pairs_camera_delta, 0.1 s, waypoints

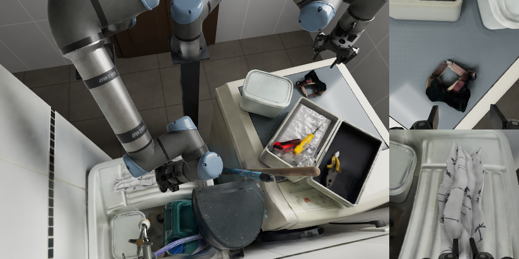R -129 174 902, -56 23 79, -28 -96 8, 15. L 474 -251 872, 0 39 92, -83 -52 22, 63. Camera 1122, 0 -40 -92

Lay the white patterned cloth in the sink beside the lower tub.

R: position x=-18 y=+19 z=-15 rotation rx=+4.5 ry=-1.4 rz=-26.5 grip=-15 | L: position x=+0 y=+0 z=+0 rotation rx=+0.0 ry=+0.1 rz=-0.1 grip=+1
